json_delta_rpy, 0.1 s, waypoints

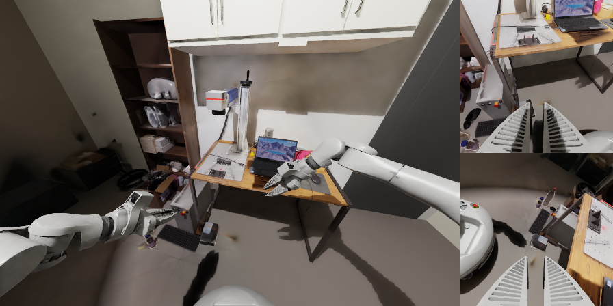R 523 -163 161, 19 55 -82, 93 17 33, 27. L 408 281 143, 65 -32 -69, -46 -89 -2, 19. Base. Camera 44 24 656, 87 1 -50, 1 -100 0

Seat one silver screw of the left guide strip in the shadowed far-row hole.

{"right": {"position": {"x": 0.1, "y": 0.1, "z": 0.3}, "rotation": {"roll": 0.0, "pitch": -0.1, "yaw": -0.5}, "grip": 0.22}, "left": {"position": {"x": 0.1, "y": 0.2, "z": 0.0}, "rotation": {"roll": -0.4, "pitch": 0.0, "yaw": 0.3}}, "base": {"forward": 6.5, "left": 7.0, "turn_left": -0.7}}
